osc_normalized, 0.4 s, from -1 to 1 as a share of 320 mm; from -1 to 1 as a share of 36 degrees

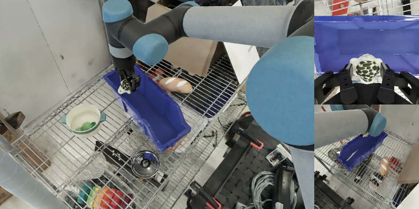R 722 70 174, 1 -1 -100, -99 14 -1, 48. Camera 262 404 825, 40 -42 -81, -72 -69 0

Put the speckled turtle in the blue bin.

[0.027, -0.057, 0.000, 0.000, 0.000, 0.000, 0.30]
